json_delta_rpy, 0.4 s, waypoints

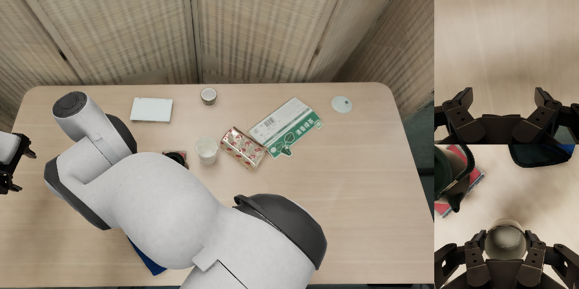R 496 251 96, -2 0 -100, -69 72 1, 53. L 468 488 164, -1 0 -100, -98 18 0, 85. Camera 185 -21 878, 43 -2 -90, -5 -100 0

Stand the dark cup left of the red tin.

{"right": {"position": {"x": 7.2, "y": 2.6, "z": -37.9}, "rotation": {"roll": -0.2, "pitch": -1.0, "yaw": 1.1}, "grip": 0.50}, "left": {"position": {"x": -0.1, "y": 0.0, "z": 0.0}, "rotation": {"roll": 0.0, "pitch": -0.1, "yaw": 0.0}}}
